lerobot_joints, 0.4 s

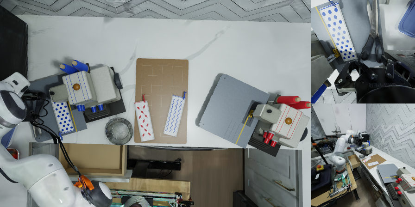R joints 36 35 7 -66 -5 102 37, 556 478 125, 0 0 -100, -9 100 0, 77. Camera 536 -60 1147, 3 0 -100, 7 -100 0
{"j1.pos": 36.2, "j2.pos": 35.0, "j3.pos": 7.3, "j4.pos": -66.3, "j5.pos": -5.5, "j6.pos": 101.9, "j7.pos": 36.9, "grip.pos": 88}

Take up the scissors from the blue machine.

{"j1.pos": 37.3, "j2.pos": 38.7, "j3.pos": 7.3, "j4.pos": -60.4, "j5.pos": -5.8, "j6.pos": 99.5, "j7.pos": 37.0, "grip.pos": 59}
